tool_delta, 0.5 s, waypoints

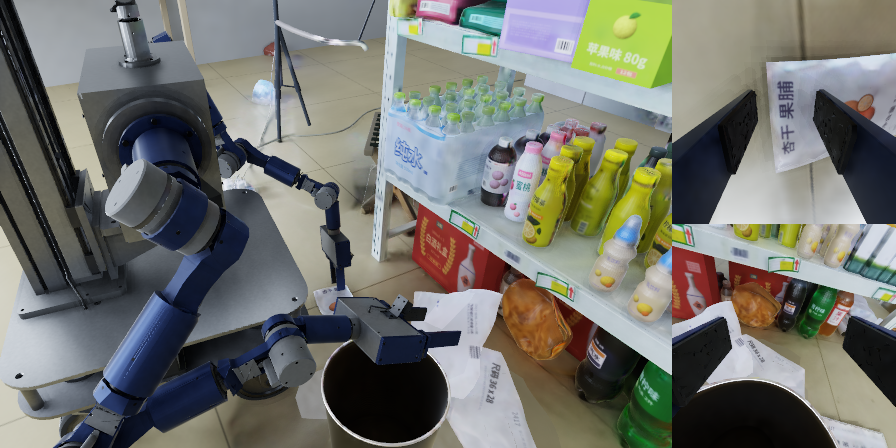R 181 616 575, 87 34 35, 45 -27 -85, 86. L 7 963 1079, 7 97 -22, 33 -23 -92, 43. Camera 998, 0 56 83, 100 0 0

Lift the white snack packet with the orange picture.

R500500500500500500500 L501500517504500500498
